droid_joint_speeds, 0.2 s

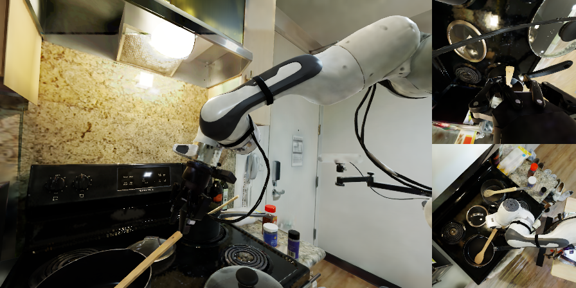R joints 39 11 -33 -112 30 131 -81, 632 139 165, 17 30 -94, -95 30 -8, 54. Camera 351 498 373, 46 -89 1, -89 -45 5

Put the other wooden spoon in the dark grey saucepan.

[0.01, 0.00, 0.00, 0.00, -0.01, 0.01, 0.02, 0.38]
